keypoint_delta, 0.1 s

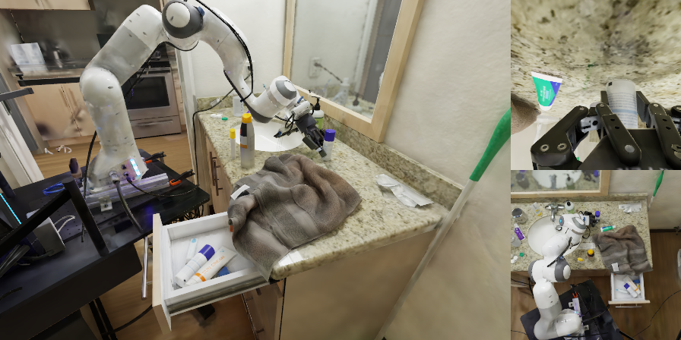R 272 435 852, 53 67 -52, 66 6 75, 38. Camera 461, 0 52 86, 100 0 0

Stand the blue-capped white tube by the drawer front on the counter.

R500507502528500528477496472
